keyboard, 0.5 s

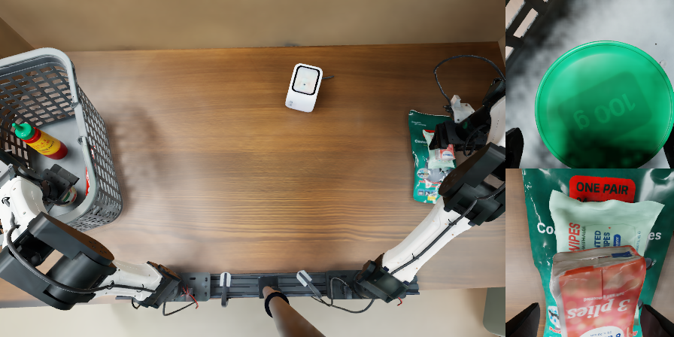R 539 828 332, -3 100 -3, 100 3 -3, 71. L -518 815 187, -28 95 14, 51 2 86, 92. Camera 912, 0 95 31, 100 0 0

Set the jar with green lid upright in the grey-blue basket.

R> r46 w1 i1 l1 L> d16 r85 w3
